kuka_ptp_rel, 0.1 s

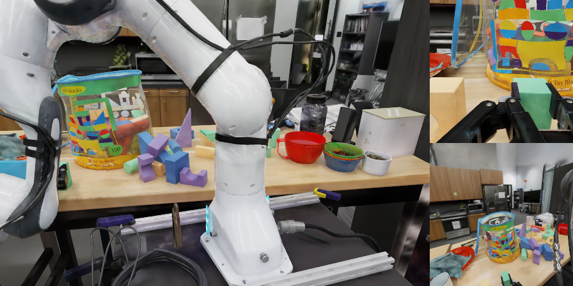R joints 67 47 20 -115 -86 73 -18, 298 433 65, 95 -31 1, -31 -95 -1, 32. Camera -494 203 421, 89 -26 -37, -28 -96 0

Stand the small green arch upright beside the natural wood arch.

GRIP(0.2)
